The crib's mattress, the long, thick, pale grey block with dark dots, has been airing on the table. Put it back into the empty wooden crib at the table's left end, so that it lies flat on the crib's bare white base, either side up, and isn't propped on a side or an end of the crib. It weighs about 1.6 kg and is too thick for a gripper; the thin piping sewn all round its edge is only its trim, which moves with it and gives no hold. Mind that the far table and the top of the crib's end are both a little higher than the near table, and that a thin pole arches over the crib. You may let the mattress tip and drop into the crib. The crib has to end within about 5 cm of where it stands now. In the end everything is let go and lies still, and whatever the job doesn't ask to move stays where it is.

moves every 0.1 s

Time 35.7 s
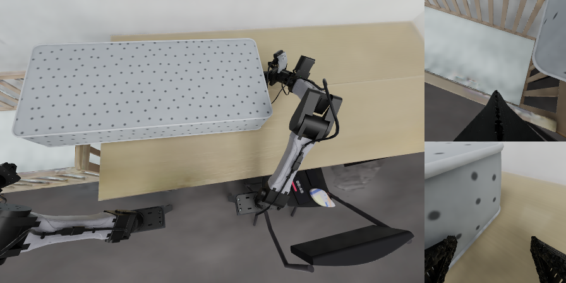C573 R567670396438540567575504566094 L329668274469573561589500546000

R430487500504489500500
R440487499504491500500
R437487499504491500500
R433487498504490500500
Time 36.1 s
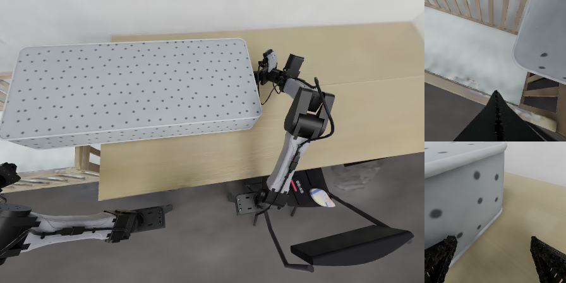C573 R555670396435540564571504570094 L329668274469573561589500546000

R441487498504491500500
R437486497504491500500 L500500505
R433487496504491500500 L499500510
R441487496504492500500 L499500511
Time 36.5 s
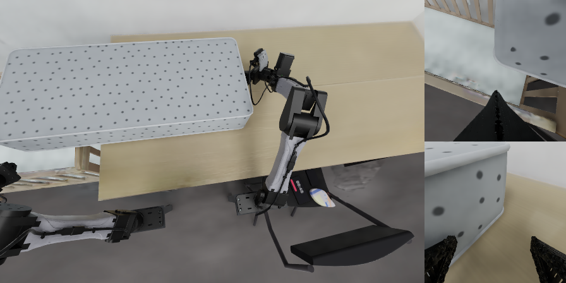C573 R545670395432540562569504573094 L329668275469572561589500545000

R436488495504491500500 L498500514
R432488494504490500500 L497502515
R441487495504492500500 L496504511
R437487493504491500500 L496506512
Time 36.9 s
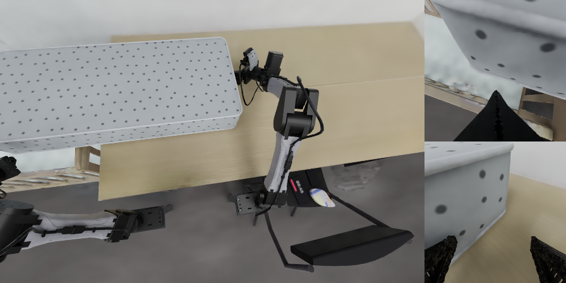C573 R533670395429540558565505576094 L329665279469571563590501544000

R433487492504491500500 L495509512498498498500
R442487493505492500500 L496510509497498498500
R437487493505491500500 L496510505497498498500
R434487492505491500500 L497510500497497498500
